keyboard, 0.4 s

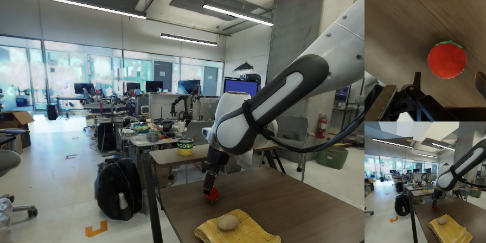R 108 342 583, -15 97 18, -37 12 -92, 73. Camera 395, 1 18 98, 100 -3 0

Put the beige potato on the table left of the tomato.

> d12 r18 s87 k3 q12 l2
